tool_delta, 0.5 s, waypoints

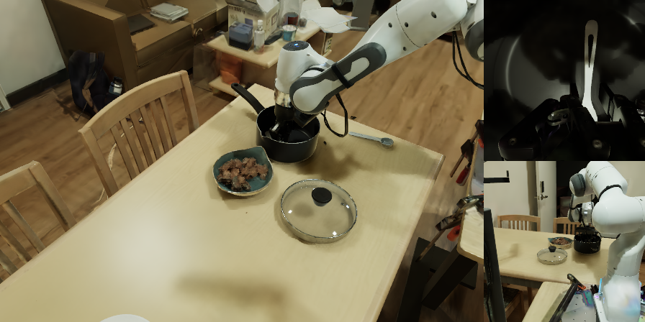R 148 785 916, -1 100 1, -66 0 -75, 32. Camera 800, 1 69 72, 100 -2 0

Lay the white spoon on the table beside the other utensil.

R504499499500501500469
